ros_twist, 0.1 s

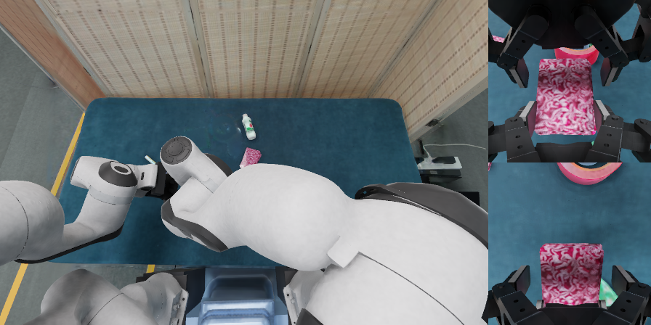R 319 94 126, 0 0 -100, -100 1 0, 82. L 319 137 126, -1 -70 -71, -100 2 0, 54. Camera 104 -49 903, 37 0 -93, -4 -100 -2

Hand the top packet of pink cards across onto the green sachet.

right_twist: {linear: {x: 0.005, y: -0.001, z: 0.057}, angular: {x: 0.00, y: 0.00, z: 0.00}}
right_gripper: {position: 0.083}
left_twist: {linear: {x: 0.012, y: 0.015, z: -0.010}, angular: {x: 0.00, y: 0.04, z: 0.04}}
left_gripper: {position: 0.014}
